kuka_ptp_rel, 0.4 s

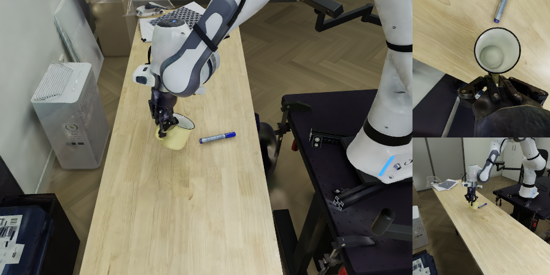R joints -18 32 2 -118 18 157 -62, 594 -165 120, 16 9 -98, -49 87 0, 16. Camera 539 615 877, -7 -70 -71, -99 11 0

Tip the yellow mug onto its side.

PTP_REL {A1 -19.45, A2 -0.34, A3 18.61, A4 -3.54, A5 12.65, A6 2.68, A7 -27.41}
GRIP(0.3)
